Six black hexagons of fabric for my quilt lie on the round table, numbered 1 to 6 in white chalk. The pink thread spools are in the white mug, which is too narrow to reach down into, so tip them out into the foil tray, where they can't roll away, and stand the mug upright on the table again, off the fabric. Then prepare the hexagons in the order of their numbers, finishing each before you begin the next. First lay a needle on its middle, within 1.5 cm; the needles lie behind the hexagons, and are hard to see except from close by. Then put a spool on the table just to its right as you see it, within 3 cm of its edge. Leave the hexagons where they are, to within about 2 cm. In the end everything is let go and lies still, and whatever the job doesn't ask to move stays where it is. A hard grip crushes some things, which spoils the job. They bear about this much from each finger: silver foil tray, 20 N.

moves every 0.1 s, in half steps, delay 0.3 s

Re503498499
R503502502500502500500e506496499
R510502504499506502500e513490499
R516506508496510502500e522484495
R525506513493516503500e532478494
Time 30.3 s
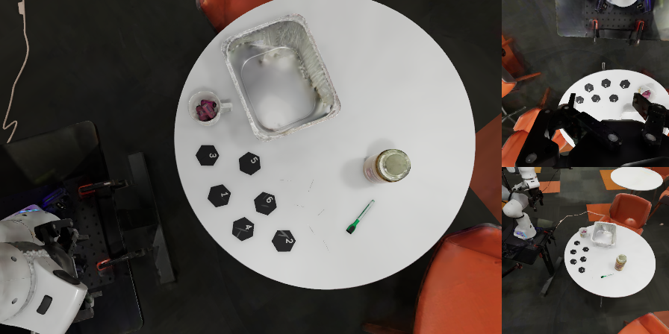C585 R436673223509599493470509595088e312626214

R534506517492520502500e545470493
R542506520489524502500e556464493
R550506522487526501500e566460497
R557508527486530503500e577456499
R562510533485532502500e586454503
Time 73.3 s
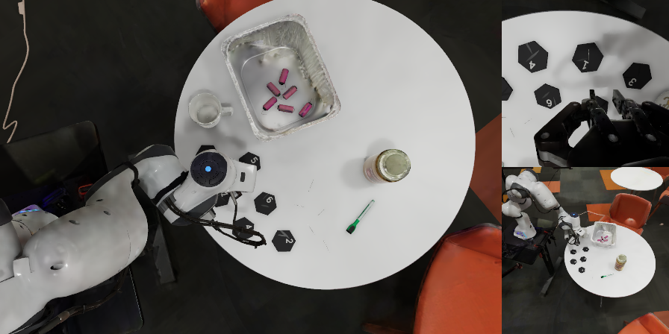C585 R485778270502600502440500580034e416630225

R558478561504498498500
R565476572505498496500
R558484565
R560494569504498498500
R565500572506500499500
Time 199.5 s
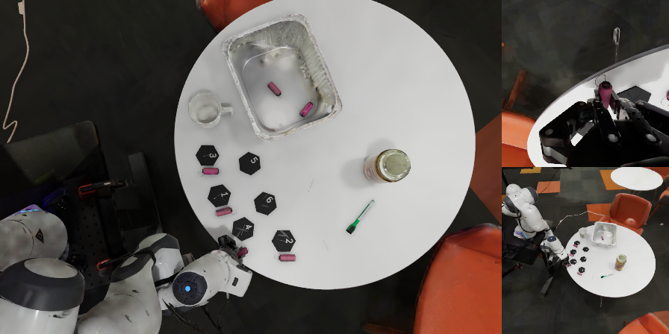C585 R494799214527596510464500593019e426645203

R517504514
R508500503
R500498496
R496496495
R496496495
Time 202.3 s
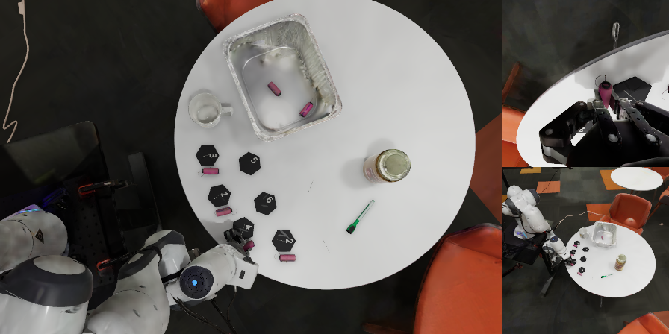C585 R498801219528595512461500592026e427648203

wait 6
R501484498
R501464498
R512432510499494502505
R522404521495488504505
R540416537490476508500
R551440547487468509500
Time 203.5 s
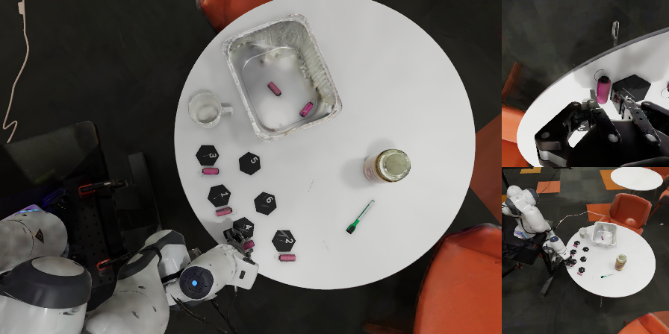C585 R499799219529595513461499592033e427647203

R558470554487464509500
R569492559487464509500
R577506561489464510500
R583514560490464508500
R588520566492464509500
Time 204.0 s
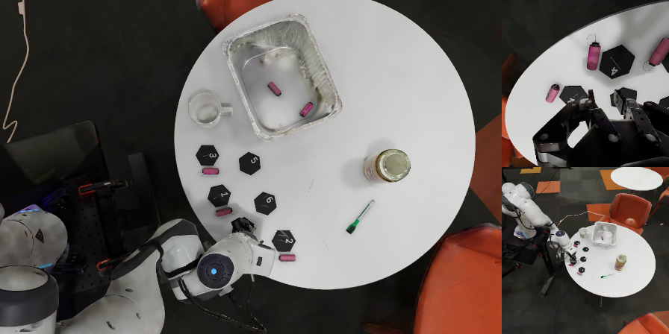C585 R507786229521597511447502585037e422641201

R591524570492462509500e556578509
R591526570492464509500
R593526569492464509500
R595526567492464509500
R593526566492464509500
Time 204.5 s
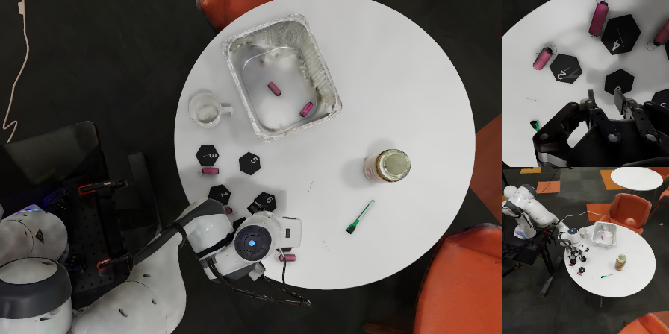C585 R519785241513599508430503572037e427647204

R593528569492464509500
R594528572492462509500
R591528570494464510500
R571528552496474507500
R562536544497478508500
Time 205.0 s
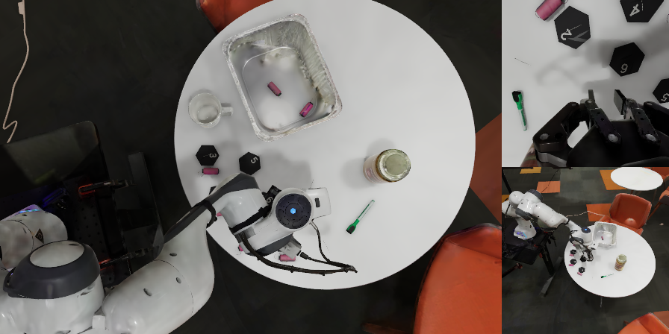C585 R530785251507600504418503557037e434657209

R553540536498482506500
R550542534498482506500
R545540533498484506500
R540536530500486504500
R532532525500490504500
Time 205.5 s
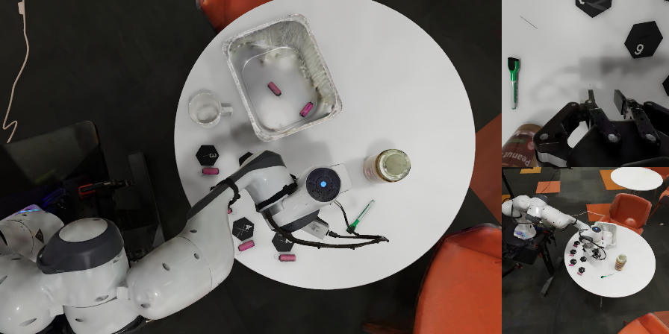C585 R541787260502600500410502543037e440669218

R523532517501492503500
R517534511501494503500
R512538508
R510540506
R509540508
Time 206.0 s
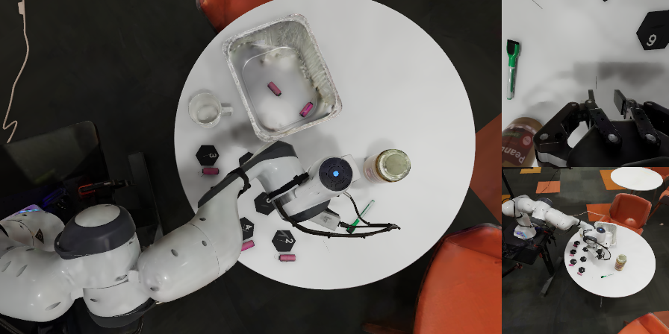C585 R545790263501600499408501539037e442676222

R509534508
R507526507
R508522505
R507518504
R507518504
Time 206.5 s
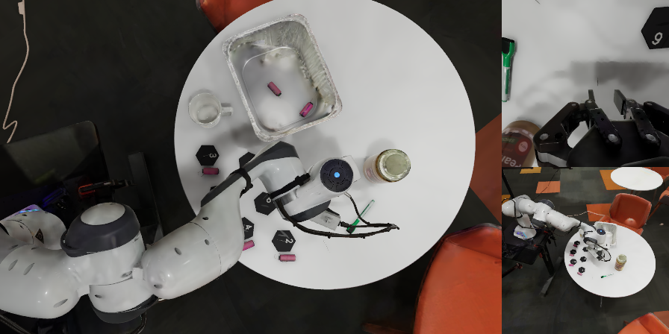C585 R545793263500600500408500539037e442680223

R507518504
R507518504
R505514503
R504508500
hold
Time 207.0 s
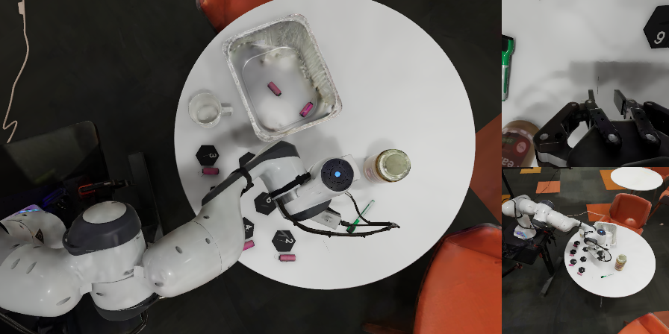C585 R546795264500600499407500537037e443681224

hold
R499496497
R497496498
R496498500
R496498500
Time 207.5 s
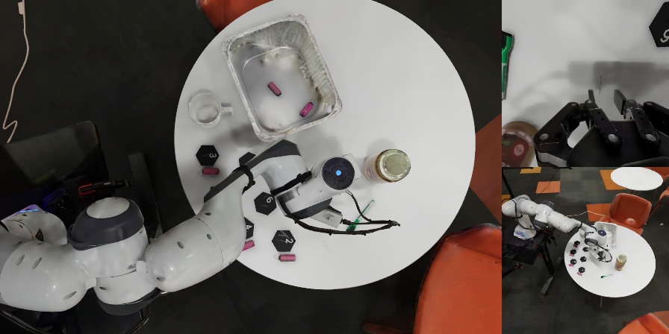C585 R547796264500600499407500537037e443683225

R496498500
R496498500
R496498500
R496498500
R496498500
R496498500
R496498500
R496498500
R498496499
R498496499
R499496497
R499496497
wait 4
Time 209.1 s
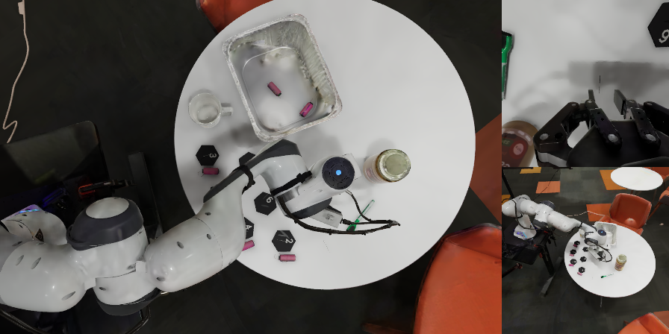C585 R546796264500600499407500536037e443683225

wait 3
R504506500
R507512497502500497500
R508516495
R510520495
R514524497503500492500
R517526499503500492500
R516526501504500493500
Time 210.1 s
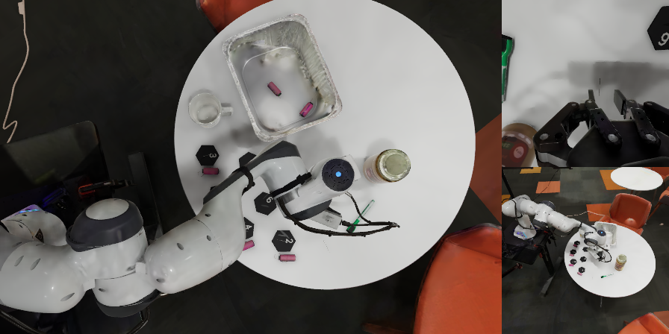C585 R546796263499600499407500537037e443683225

R514528504503500495500
R513530506503500495500
R513534506503500495500
R515532507503500495500
R516532505
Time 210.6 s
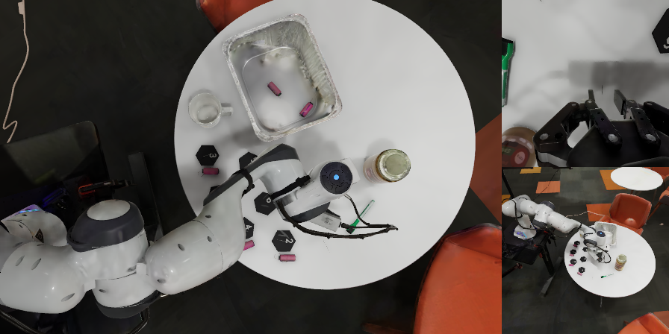C585 R546798262500600499407501537037e443683224

R517530506503500495500
R520530506503500495500
R520528506502500494500
R522528507502500494500
R522528507502500494500
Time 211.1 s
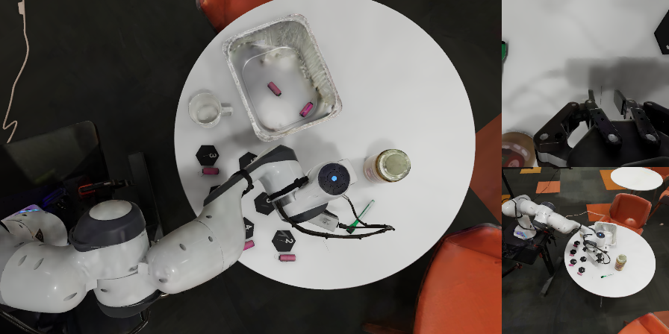C585 R545801262500600499407500537037e443685224

R523526508502500494500
R525526506502500494500
R525526506502500494500
R525526506502498494500
R525528509502498494500
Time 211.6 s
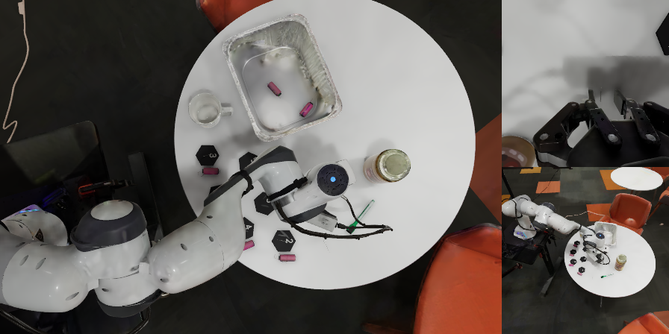C585 R545803262500600500407500537037e443686224

R525528509502498494500
R525528509500498493500
R522530510502498494500
R500500500500500500500
hold
